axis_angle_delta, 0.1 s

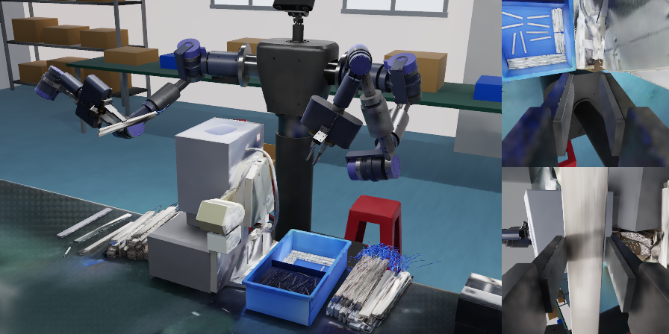R 595 -331 426, 5 89 -45, -2 -45 -89, 28. L 487 290 376, 0 -40 -92, 1 -92 40, 18. Camera 1900 838 899, -83 -44 -34, -47 88 0

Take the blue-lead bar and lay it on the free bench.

right position: 0.5 -5.8 -3.8; rotation: -1.00 0.07 -0.01 7.8; gripper: 1.0
left position: 0.0 2.4 -6.8; rotation: 1.00 0.05 0.05 8.9; gripper: 1.7
